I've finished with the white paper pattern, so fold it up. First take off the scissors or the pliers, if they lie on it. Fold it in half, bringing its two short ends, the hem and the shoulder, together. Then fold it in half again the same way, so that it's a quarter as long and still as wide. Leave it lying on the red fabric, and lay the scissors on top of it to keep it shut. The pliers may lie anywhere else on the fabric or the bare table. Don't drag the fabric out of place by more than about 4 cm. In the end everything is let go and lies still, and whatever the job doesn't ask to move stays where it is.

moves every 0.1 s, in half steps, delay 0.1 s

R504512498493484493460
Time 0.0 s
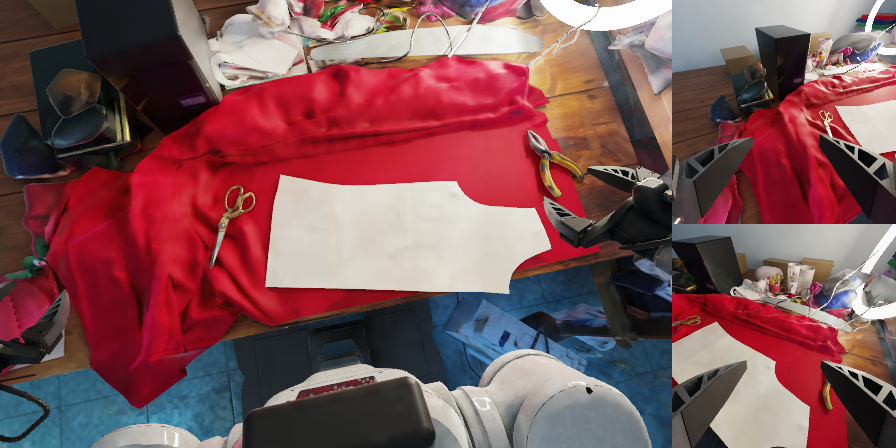C577 R594651302457559568583498555090e613616183 L390649259513558580599501484090e428652158

R506522497487468489460
R514536497480448480460
R518546496475434471470
R522548498477430466482
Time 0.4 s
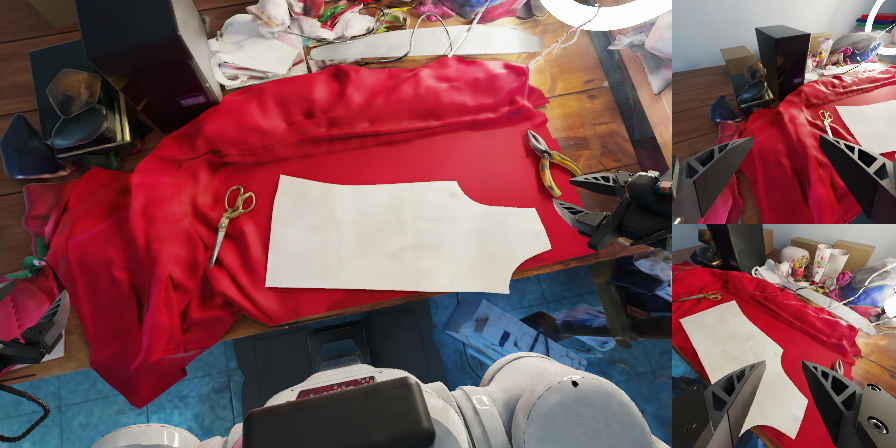C577 R596658300446574541558497581033e620610195 L390649259513558580599501484090e428652158

R520548500481430466493
R518548500485430464500
R516548500490430463500
R516546500496430461500e509480575
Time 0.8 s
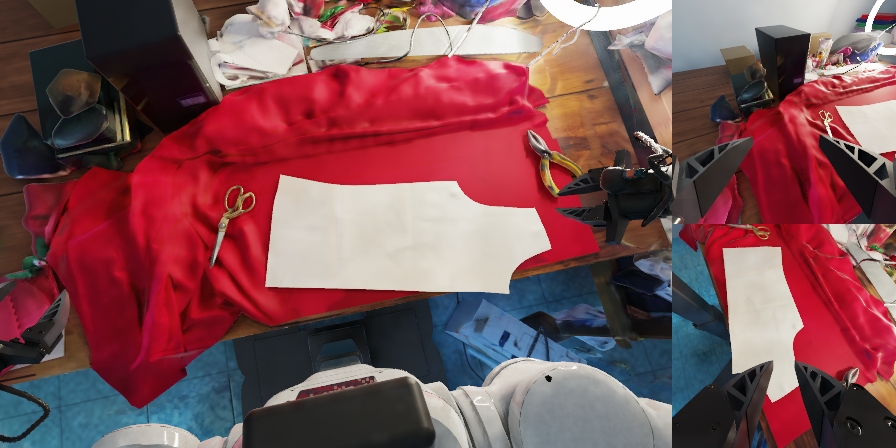C577 R600668299456590507510497599027e627604215 L390649259513558580599501484090e428652158

R516548498500430462500e504480559
R517548496506430462500
R515548495510428463500
R512548497515428465500
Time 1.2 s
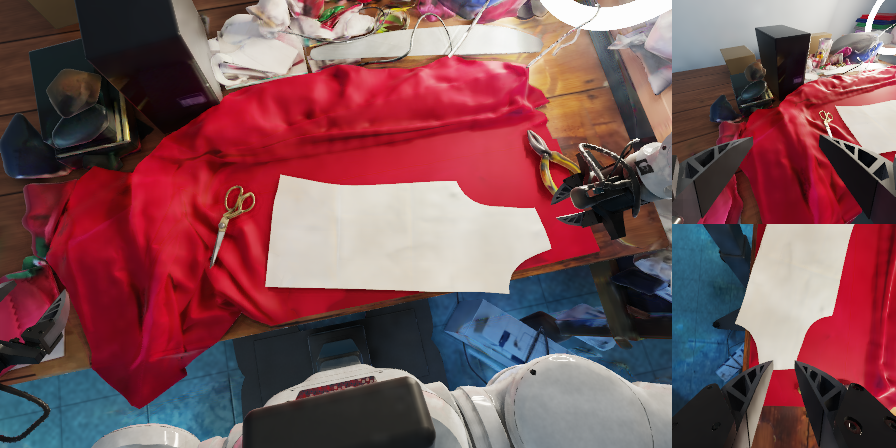C577 R605678299484599495459498591027e628601224 L390649259513558580599501484090e428652158

R511550495517428470500
R513550491516426477500
R513552489514426483500
R515556485507424493500e497486486
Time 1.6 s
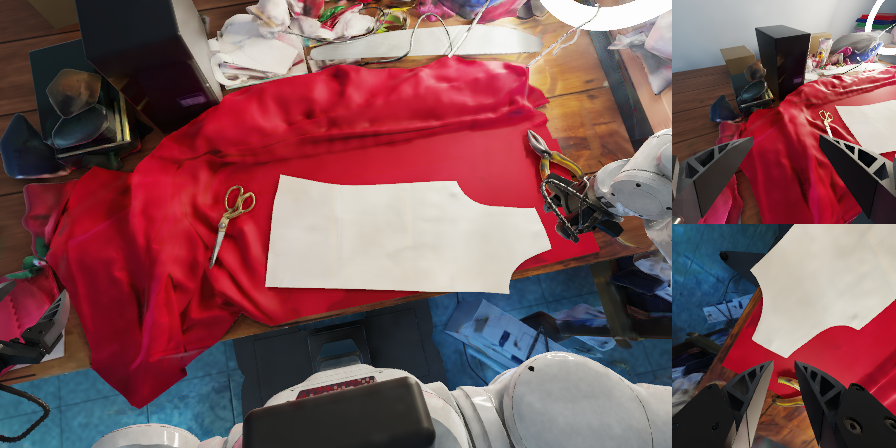C577 R609688300503600507417499556027e628600223 L390649259513558580599501484090e428652158

R515558485500422498500e498490496
R525556486496424500500
R525556486496424500500
R527552491498432500500
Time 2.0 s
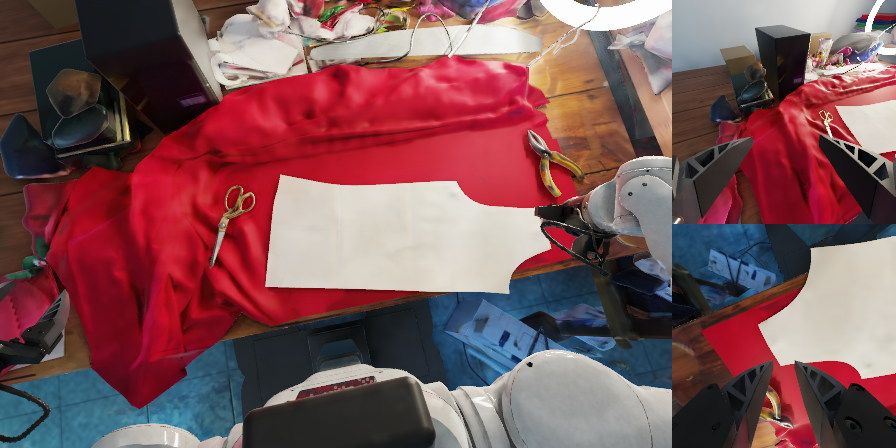C577 R612699298500600508400500503027e627599222 L390649259513558580599501484090e428652158

R529552489498436500500
R534548485496452500500e499482526
R532546483494468499500e499482530
R521526490496486498500
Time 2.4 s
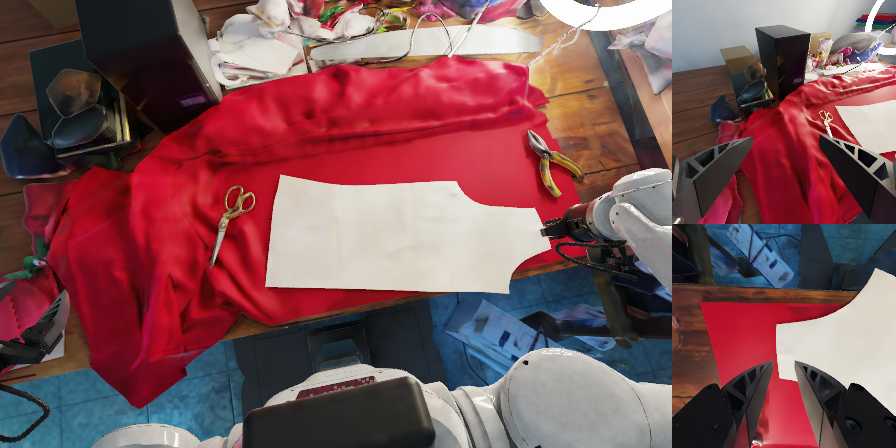C577 R618707297497600507405500470027e628599225 L390649259513558580599501484090e428652158

R504508498
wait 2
R498502500
R498506500
R498508500
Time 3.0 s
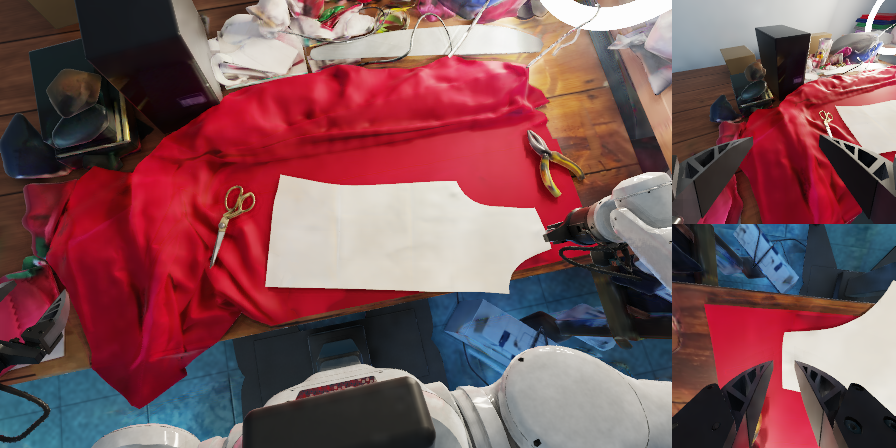C577 R618709297498600507405500469027e627598226 L390649259513558580599501484090e428652158

R500508498
R502508498
R502508498
R502510498e499490512
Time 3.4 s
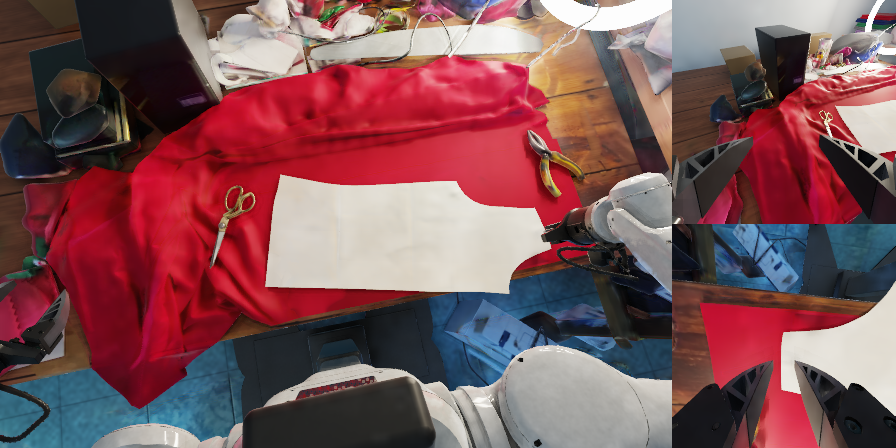C577 R618710296498600507405500468027e627598227 L390649259513558580599501484090e428652158

R502508498500498500500e499488512
R504506498
R502506498
R500508498
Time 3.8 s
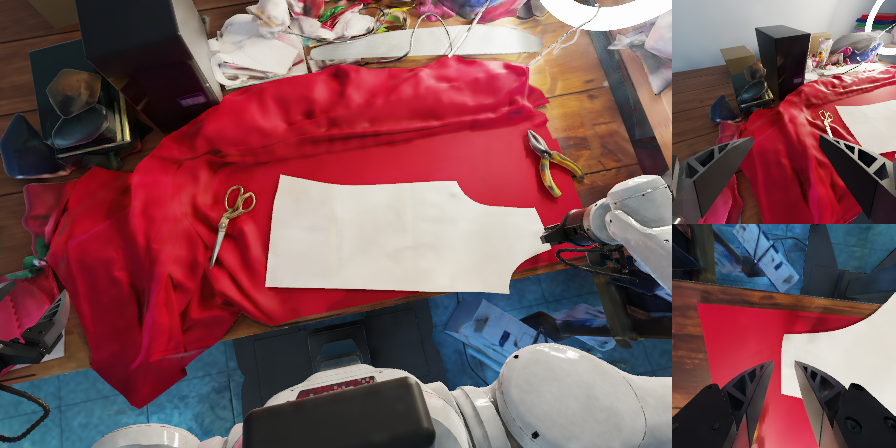C577 R618711296498600507405500468027e627597229 L390649259513558580599501484090e428652158

R500508498
R502508498
R502508498
R502508498
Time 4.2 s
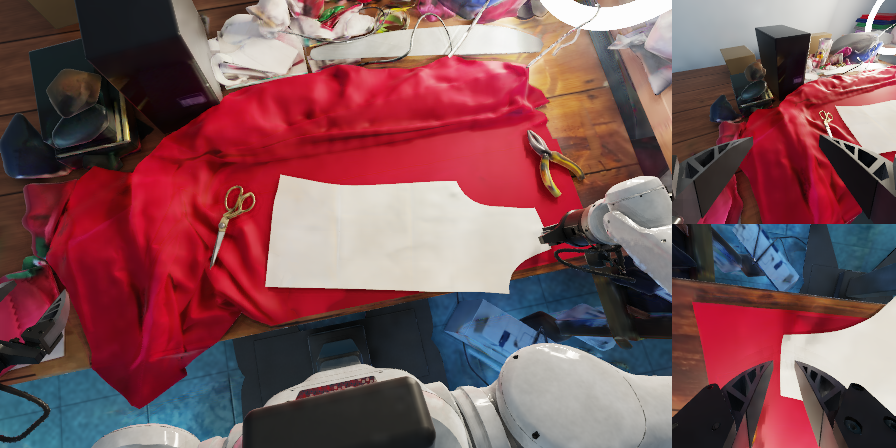C577 R618713296498600507405500467027e627598229 L390649259513558580599501484090e428652158

R502508498
R502508498
R502506498e499492510
R502506498e499492512
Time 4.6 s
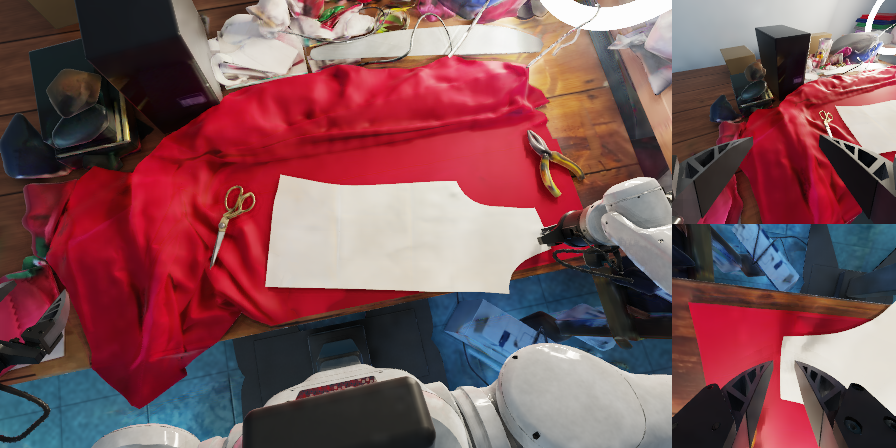C577 R618714296497600507405500468027e627598230 L390649259513558580599501484090e428652158

R504506500
R502504500
R502504502
R502506500
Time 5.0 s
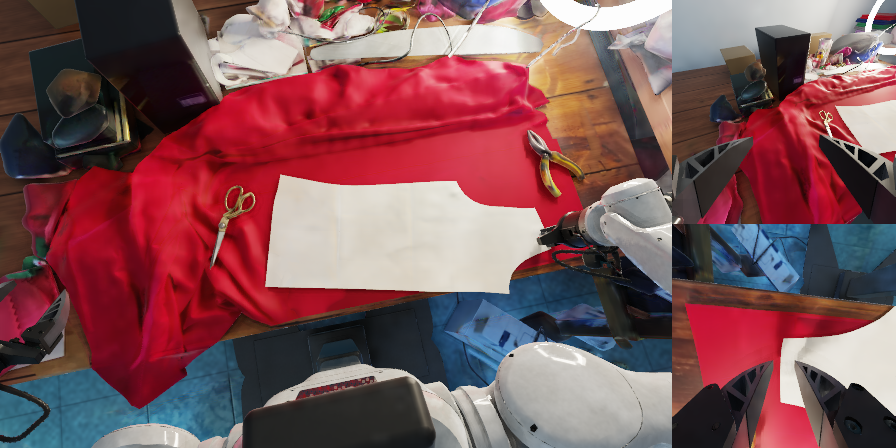C577 R618715296497600507405500467027e627597232 L390649259513558580599501484090e428652158

R502506500
R502506498
R502508498
R502506498
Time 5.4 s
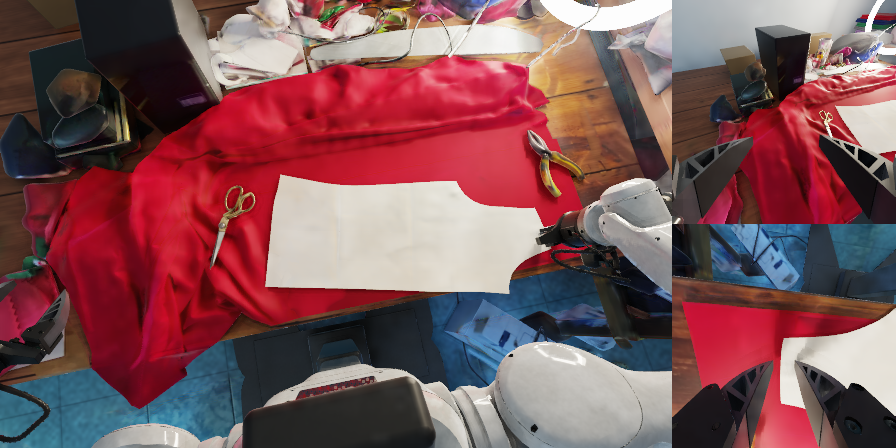C577 R618716296497600507405500467027e627597232 L390649259513558580599501484090e428652158

R502504498
hold
hold
hold
R502502498500500500474
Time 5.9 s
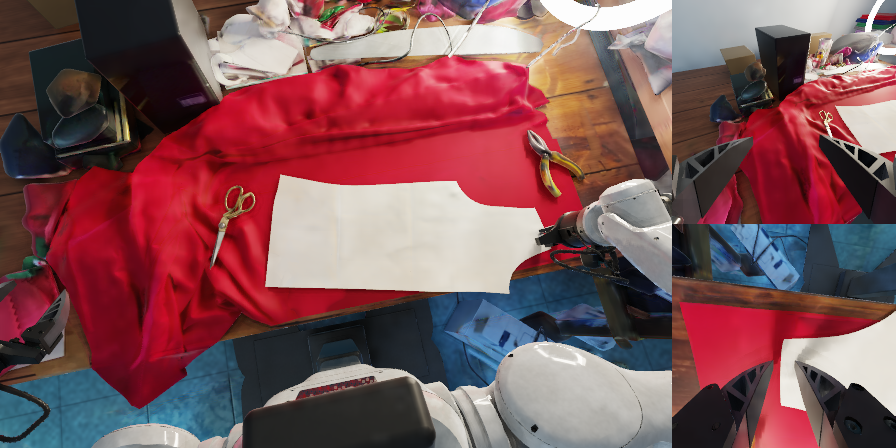C577 R618716296498600507405500468027e627598232 L390649259513558580599501484090e428652158

R500500498500500500474
R500500498500500500486
R500500498500500500492
R500500498500500500492
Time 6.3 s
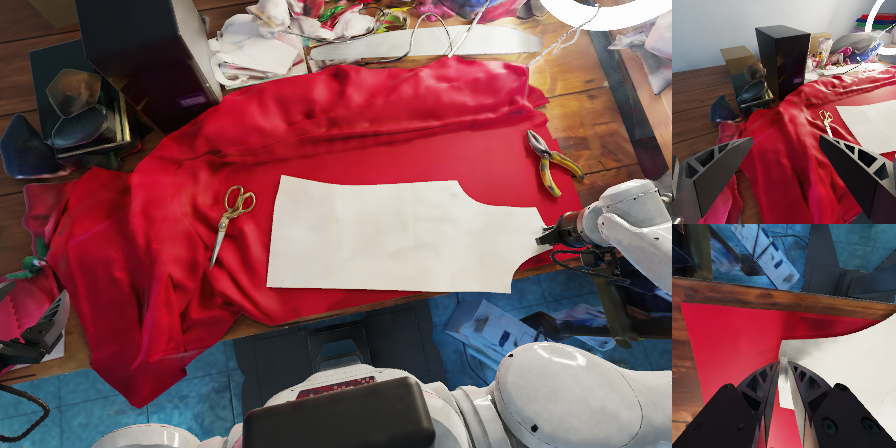C577 R618716296498600507405500468009e627597232 L390649259513558580599501484090e428652158

R500500500500500500492
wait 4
R498480500498500500492
R498460500494500499492
R495428508497500494492
R491408511497500486492
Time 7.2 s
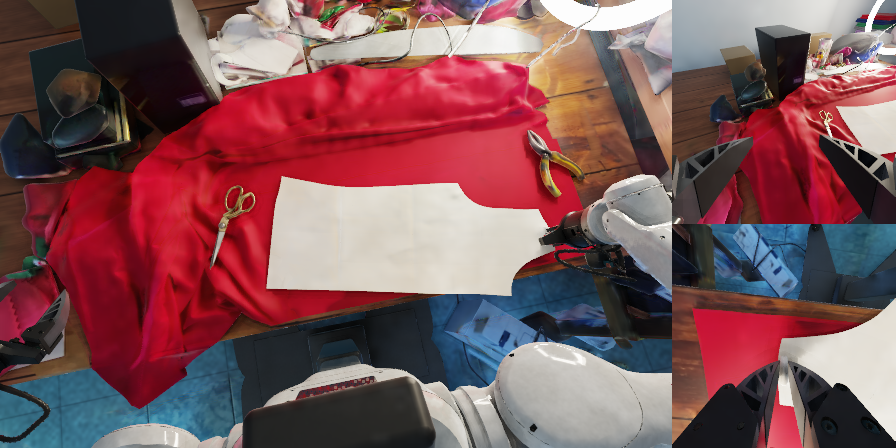C577 R618709295500600502405501468009e627594231 L390649259513558580599501484090e428652158

R481390514501498474492
R472380517504496462492e473398526
R462380514502494458492
R456378514500492454492e448386559
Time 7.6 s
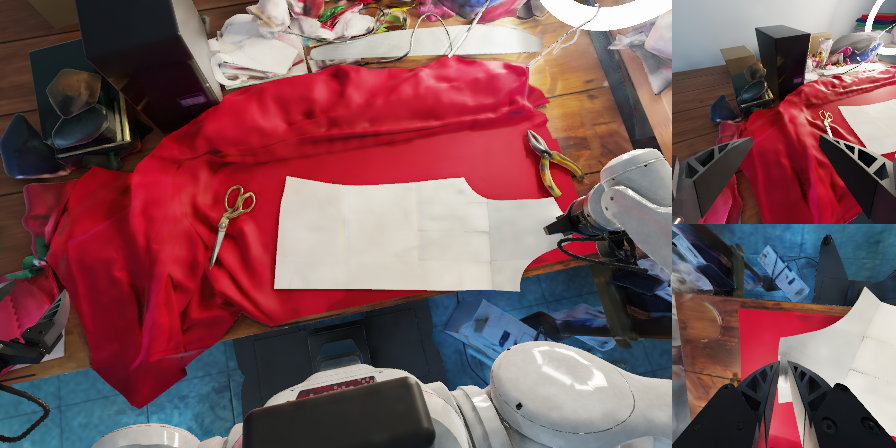C577 R615687297523597502408523469009e622581233 L390649259513558580599501484090e428652158

R444382517500490454492e435396570
R440388518500492454492
R432396519500492454492
R426398521503490452492
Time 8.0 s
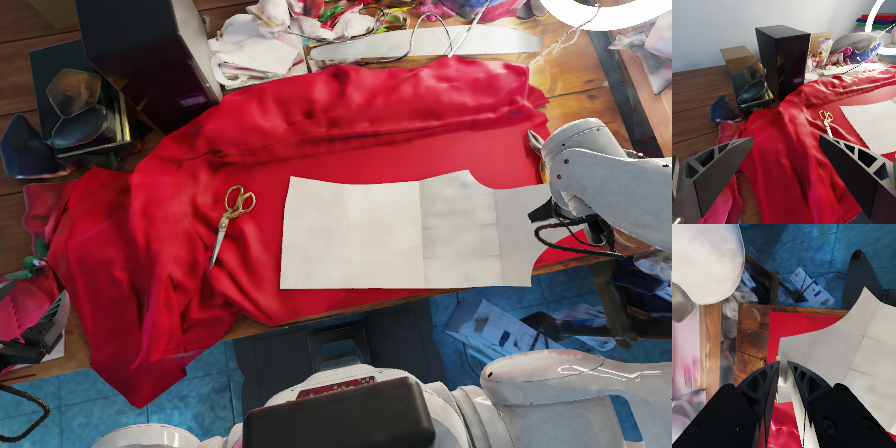C577 R603665299553585502420550467009e604559246 L390649259513558580599501484090e428652158

R416408520500492458492e313398568
R410414519500494464492e307422544
R400428516498500478492
R391440507497506490492
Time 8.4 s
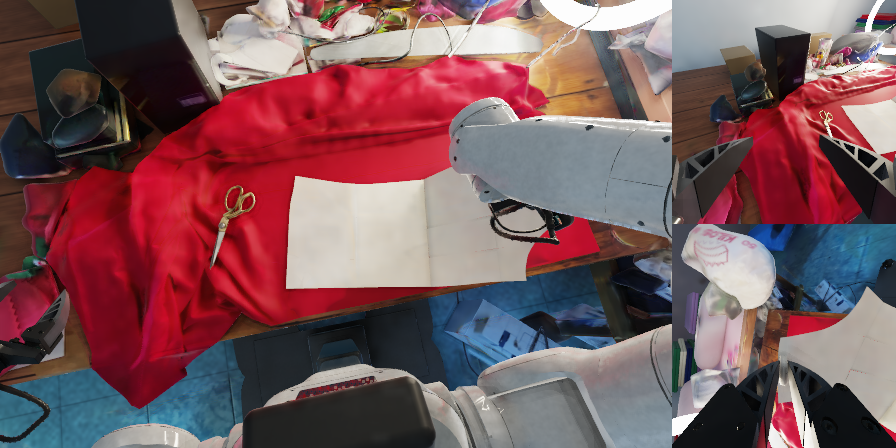C577 R585648300571571500434566465009e571543256 L390649259513558580599501484090e428652158

R385454505498508496492
R381462503500510498492
R377474500498516516492
R375482502499522534492e475498492
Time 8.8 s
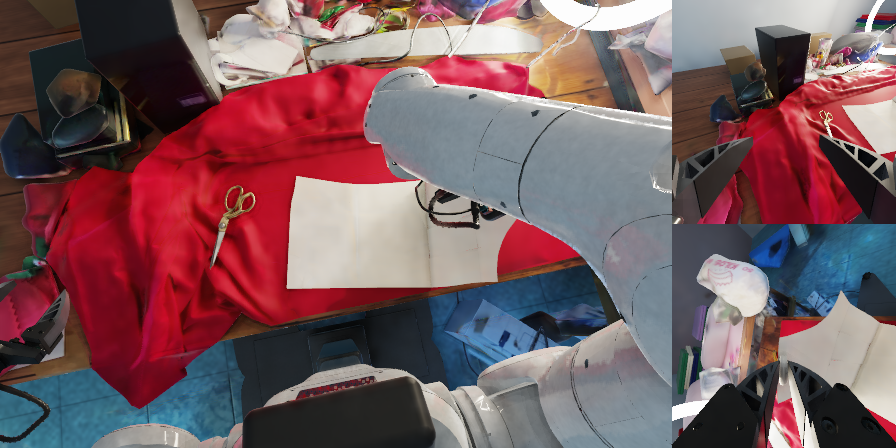C577 R562642298568573490428563470009e551540254 L390649259513558580599501484090e428652158

R375492502500528546492e514500503
R373504500501530550492
R376516496503530551492
R378526494505528551492e553510529
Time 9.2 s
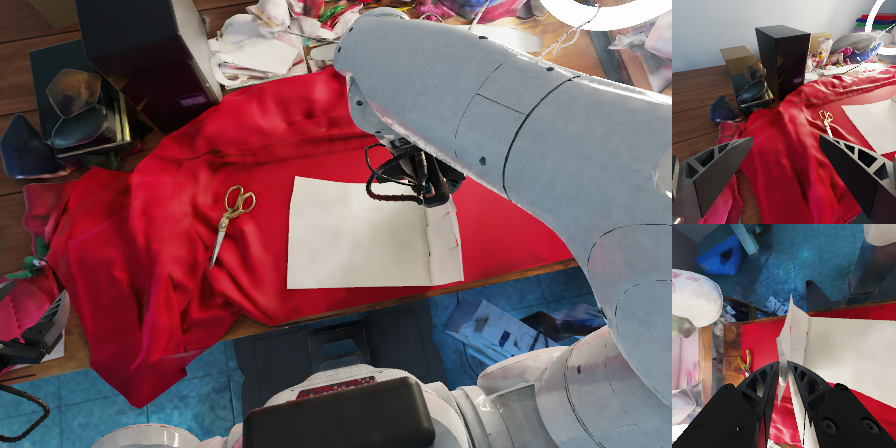C577 R536643297536591479407534489009e551540255 L390649259513558580599501484090e428652158

R382538493507528553492e569516537
R381546488507526555492
R391556487507524551492
R397564486509524549492
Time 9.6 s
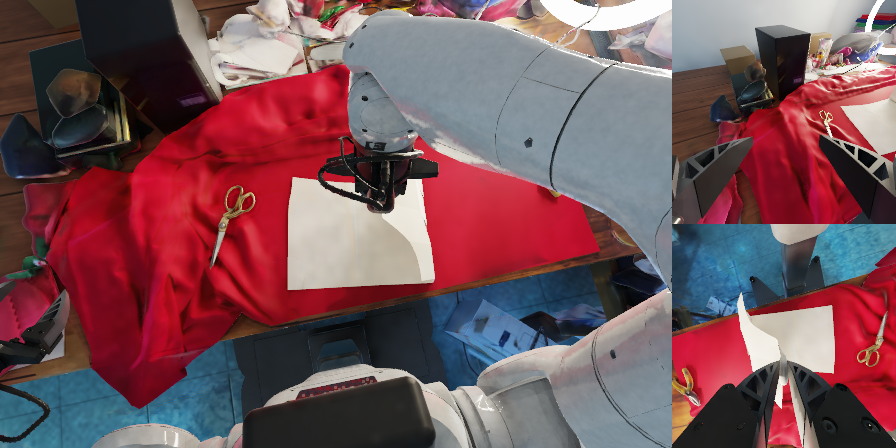C577 R512652296496598482400497509009e558543261 L390649259513558580599501484090e428652158

R407574485509518529492
R415580482509510509492
R419590484508506497492
R425596485509504493492
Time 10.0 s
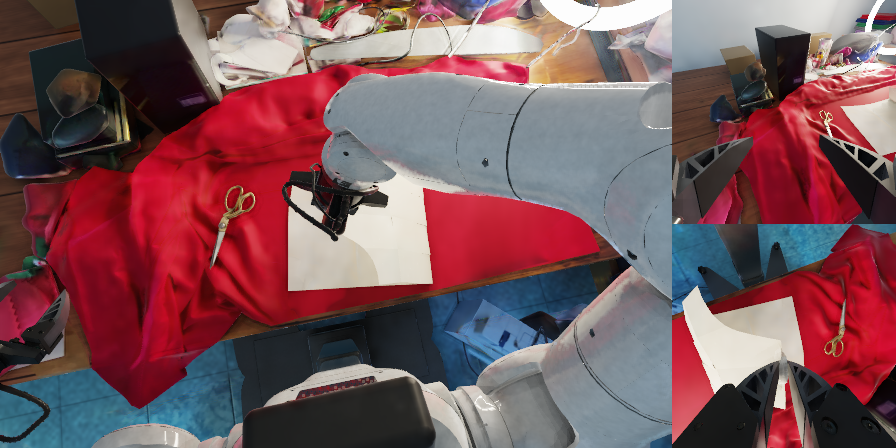C577 R494668294482598491403484520009e551548268 L390649259513558580599501484090e428652158

R431602491511504493492
R437604490511502495492
R447610491511502493492
R453614491511502493492
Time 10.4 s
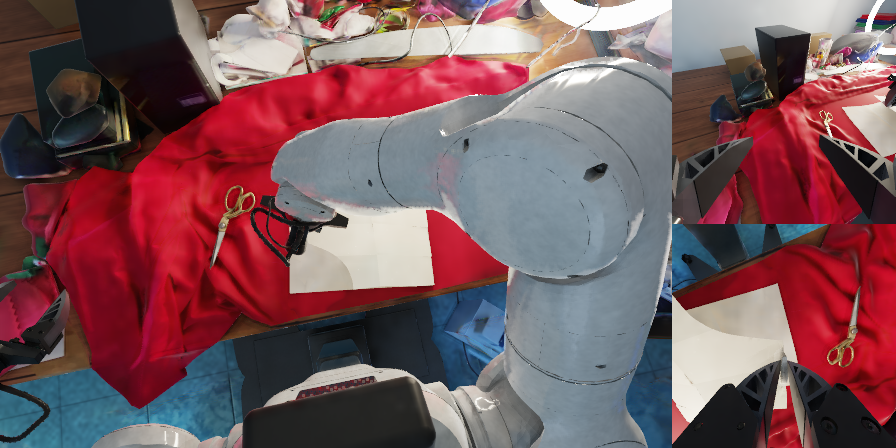C577 R482690293487599500403488522009e532559275 L390649259513558580599501484090e428652158

R465602493509500495492
R478590496509500495492
R486568501508502497492e481566530
R490554499506500497492e499560534
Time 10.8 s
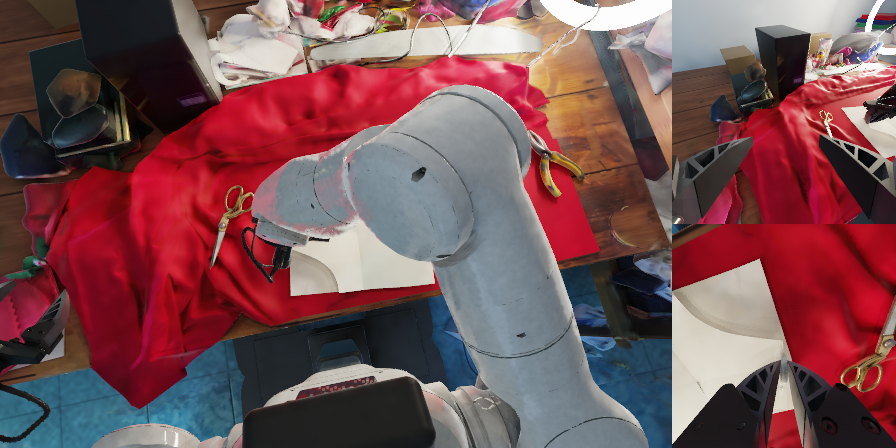C577 R478708292492599507403490522009e520573279 L390649259513558580599501484090e428652158

R490536497
R492526497
R494512501
R494504501e509510511
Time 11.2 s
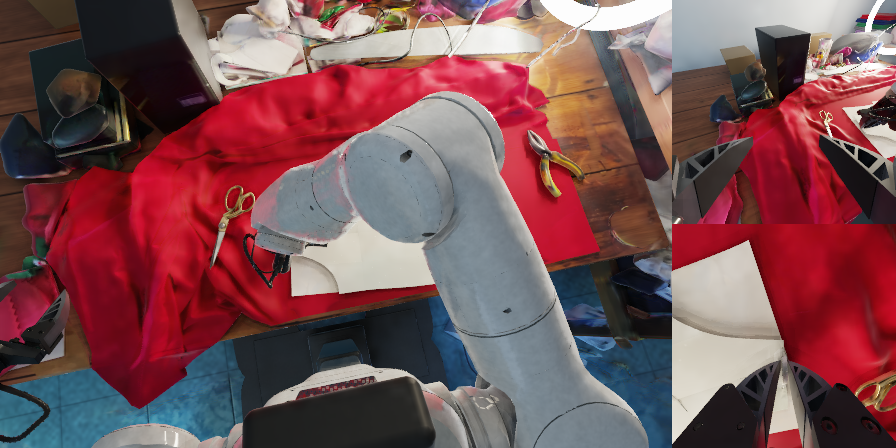C577 R477714292492599507403491522009e520580283 L390649259513558580599501484090e428652158

R494498503e509508509
R494498501
R496498504
R496498504
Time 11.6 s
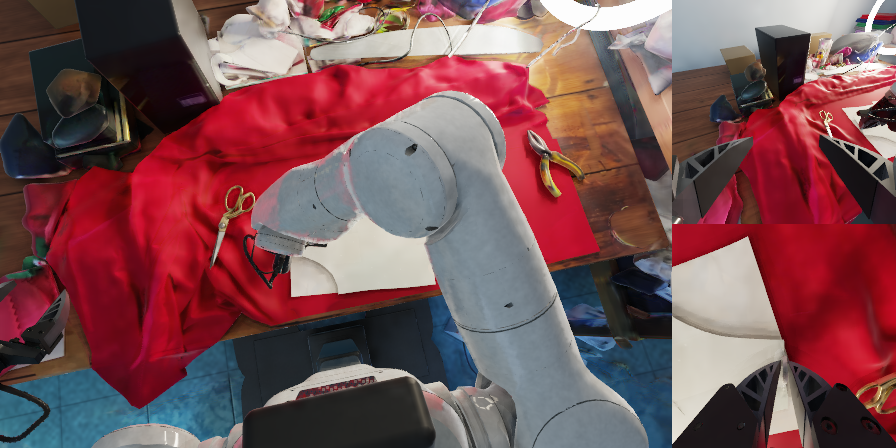C577 R477714292492599507403491522009e521581283 L390649259513558580599501484090e428652158

hold
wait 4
R500500500502500500516
R500500500502500500516
R500500496500500500513
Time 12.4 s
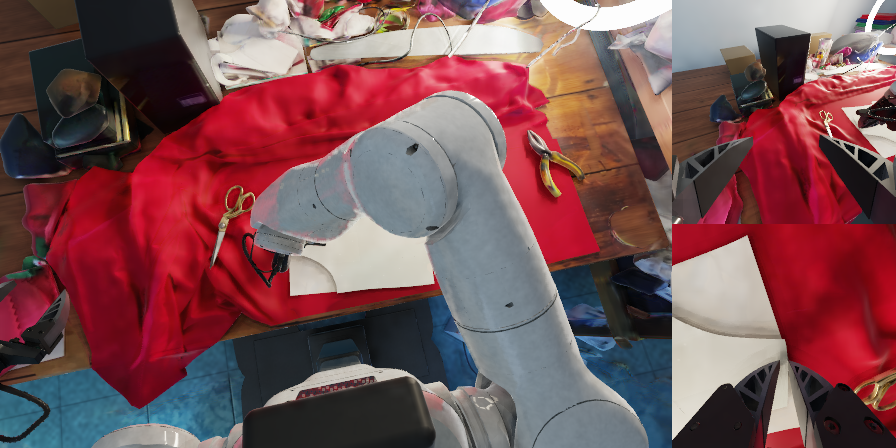C577 R477714292492599508403490522022e521581283 L390649259513558580599501484090e428652158

hold
hold
hold
hold
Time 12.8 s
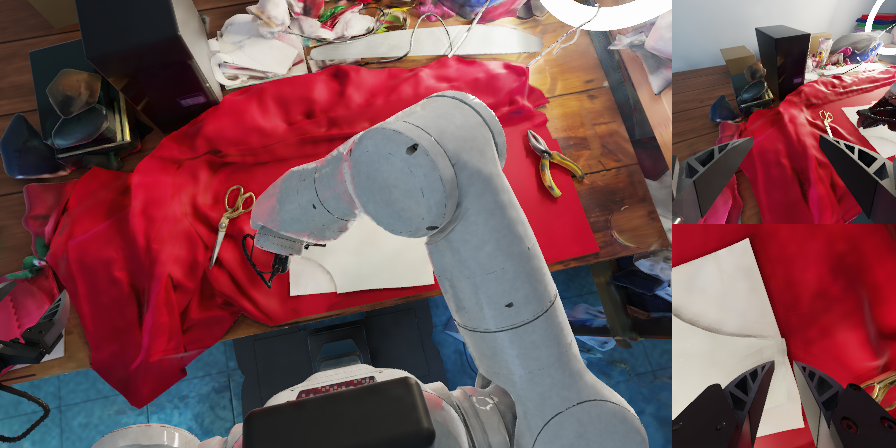C577 R477714292492599508403490522024e521580283 L390649259513558580599501484090e428652158

R500492498500498498500
R501486494500496498500
R501488472496484496500
R501496452493472491500e504504504
